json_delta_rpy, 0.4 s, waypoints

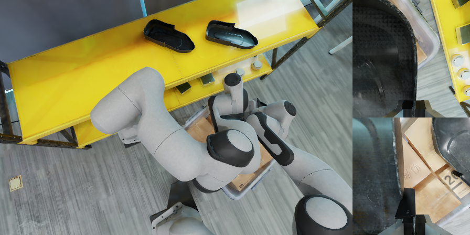R 485 69 -21, -32 13 -94, -45 -89 3, 2. L 509 208 -32, 32 -12 -94, 37 93 1, 2. Camera 70 33 906, 9 21 -97, 92 -38 0

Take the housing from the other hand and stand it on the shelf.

{"right": {"position": {"x": 4.3, "y": -2.4, "z": 13.2}, "grip": 0.40}, "left": {"position": {"x": 0.1, "y": 1.1, "z": 0.4}, "rotation": {"roll": 0.5, "pitch": -0.5, "yaw": 0.0}, "grip": 0.00}}
